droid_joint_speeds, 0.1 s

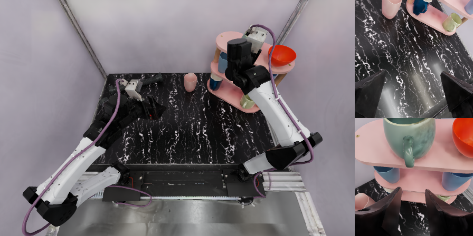R joints 25 86 100 -36 55 22, 400 -260 413, 83 -52 -21, -54 -84 -6, 38. L joints -34 50 55 -22 3 -24, 246 115 311, 76 -57 -29, -44 -80 41, 87. Camera -136 21 855, 51 0 -86, -2 -100 -2

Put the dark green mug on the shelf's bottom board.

[-0.12, 0.10, 0.11, 0.05, -0.11, -0.08, 0.56, 0.00, 0.00, 0.00, 0.00, 0.00, 0.00, 0.00]
